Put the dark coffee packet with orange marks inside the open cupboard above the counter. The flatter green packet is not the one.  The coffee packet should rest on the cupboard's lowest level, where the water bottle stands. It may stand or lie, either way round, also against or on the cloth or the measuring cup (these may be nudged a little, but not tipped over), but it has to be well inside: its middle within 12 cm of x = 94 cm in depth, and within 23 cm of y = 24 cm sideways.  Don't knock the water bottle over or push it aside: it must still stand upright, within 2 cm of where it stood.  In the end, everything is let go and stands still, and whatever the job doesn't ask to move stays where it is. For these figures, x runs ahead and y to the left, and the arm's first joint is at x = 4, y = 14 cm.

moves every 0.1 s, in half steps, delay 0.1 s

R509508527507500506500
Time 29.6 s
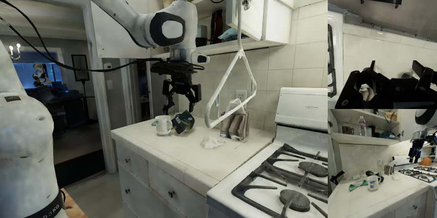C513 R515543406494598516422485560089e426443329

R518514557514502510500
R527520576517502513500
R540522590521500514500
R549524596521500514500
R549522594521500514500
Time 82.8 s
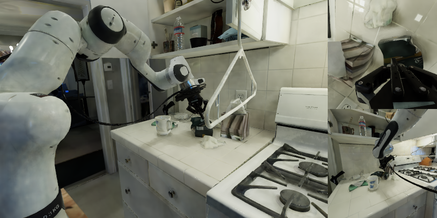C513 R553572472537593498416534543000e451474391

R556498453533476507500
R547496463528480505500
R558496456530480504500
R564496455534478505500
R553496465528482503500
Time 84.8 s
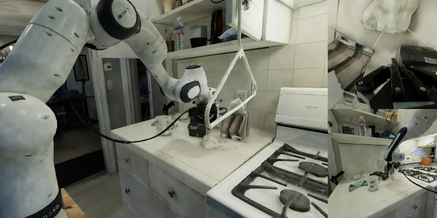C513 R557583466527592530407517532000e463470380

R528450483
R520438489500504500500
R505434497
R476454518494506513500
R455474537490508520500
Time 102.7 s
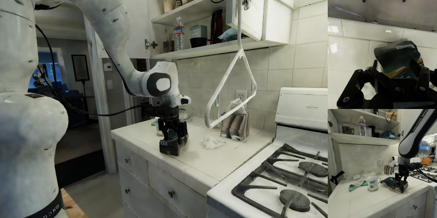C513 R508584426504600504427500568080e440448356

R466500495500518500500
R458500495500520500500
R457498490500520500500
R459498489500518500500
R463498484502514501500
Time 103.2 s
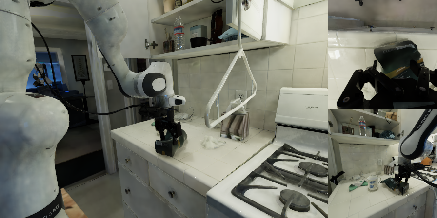C513 R502584426505600503435501576080e439447354

R466500480502512501500
R477500485502506501500
R479498484500506500500
R483500485
R483500485
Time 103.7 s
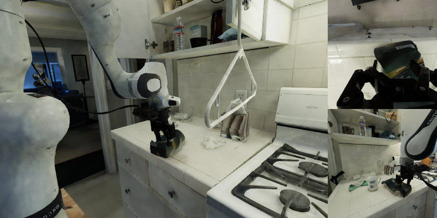C513 R497584423505600504439500579080e437445350

R483500487499504502500
R483500487
R483500487499506502500
R485500488
R490500491
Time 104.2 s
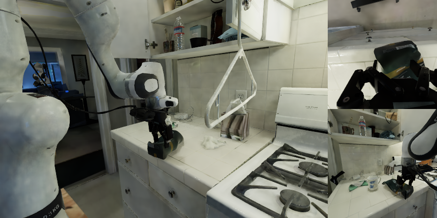C513 R495584421505600503441500581080e436445348

R493500496
hold
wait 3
R497498497
R493498494
R490498491
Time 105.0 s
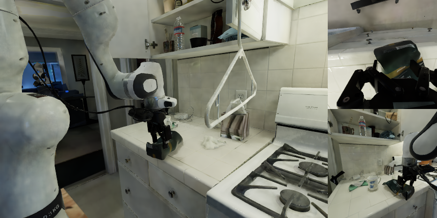C513 R493585420505600503442500582080e436444346

R489498489
R487498488
R487498488
R490498491
R495498495
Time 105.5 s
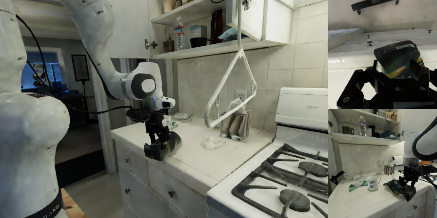C513 R491585418504600503442500582080e435444345

hold
hold
hold
hold
hold
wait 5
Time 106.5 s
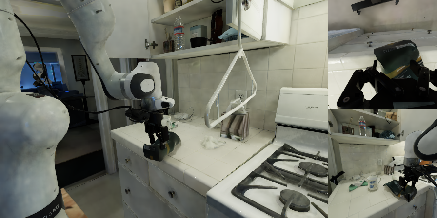C513 R491584417505600503442500582080e435444344

hold
hold
R504494501500500500509
R508490500500500500509
R504460499500500500507
R501432496
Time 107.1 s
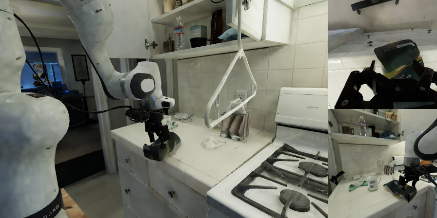C513 R492583417505600504442500582089e434444342

R489426495494496492500
R479426492488492482500
R471444494481488472500
R463462490476486465500
R461474490475484462500
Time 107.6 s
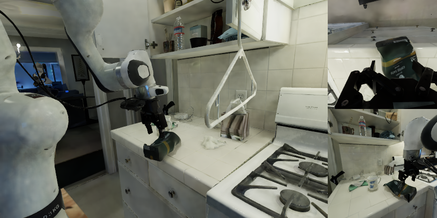C513 R489572418519598499438513577089e429443334

R462480488474484460500
R466484487472484457500
R468484487473486455500
R472488490473486455500
R473492491473486455500
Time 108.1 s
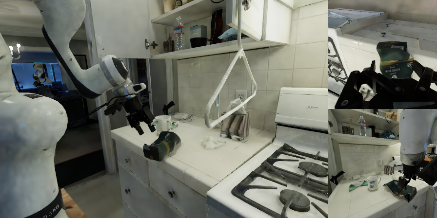C513 R482570418544589490436539566089e424442333

R473498493473484455500
R472506497473484455500
R471518500471484455500
R470524502471484453500
R470532504471484453500
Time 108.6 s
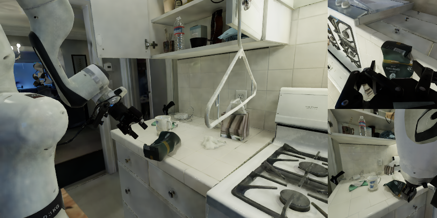C513 R476569416572567485447568550089e421443340

R471536509471484453500
R474538514471486453500
R476538518471486453500
R480542520471486453500
R482546520471486453500
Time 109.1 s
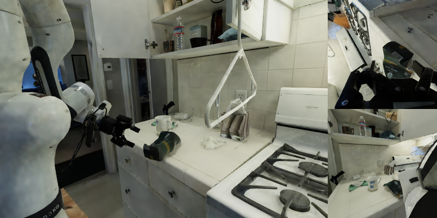C513 R472573415589543487463586534089e423446356

R487552517473486455500
R489552516474488460500
R492548514478490465500
R494536513483496472500
R499528512486498475500
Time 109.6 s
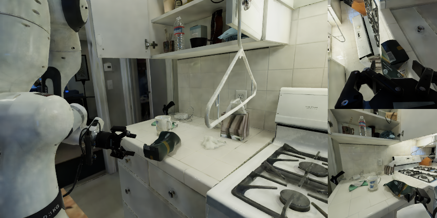C513 R470580416598520493481596519089e424456378

R503520511486498475500
R506518510486496474500
R504520507486496474500
R502522507486496474500
R502518507487498478500
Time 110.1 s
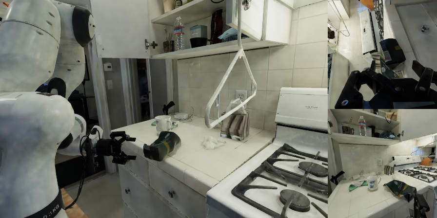C513 R471584416599509496491599513089e424464388

R500512506490500483500
R500506506493502486500
R500500506495502488500
R502498507494502490500
R501498504496502491500
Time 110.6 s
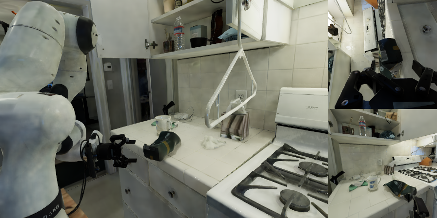C513 R471586417600504497496599511089e423468393

R501500502496502493500
R498502499495502495500
R499502498
hold
R499498496
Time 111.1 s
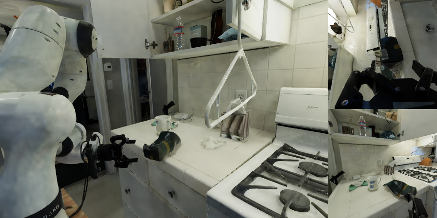C513 R471586418600500497500600509089e422471396

R499496496
R499496496
R499496498
R499496498
R500496500
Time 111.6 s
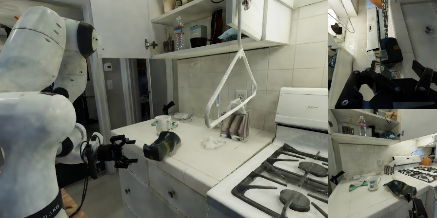C513 R471586417600500496500600509089e422471396

R500496500
R517494498499502502500
R535492499
R551494497
R554498498
R550504499
R544510499498498506500
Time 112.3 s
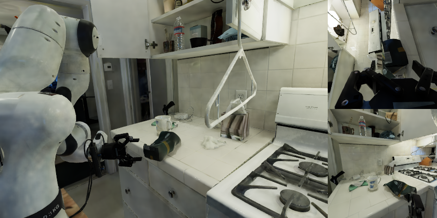C513 R476584417600498493503600508089e423471395

R537512500500496508500
R533512501500494508500
R531512500500494508500
R523510500500494508500
R523510498500494508500
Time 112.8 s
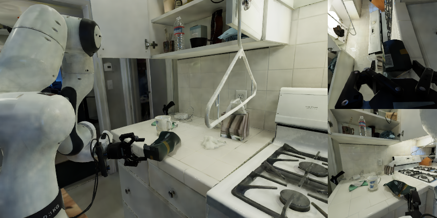C513 R482584417600498492503600508089e426471395

R523510500500494508500
R525510499500494508500
R521510499500494508500
R517510498500494508500
R513510499500494508500
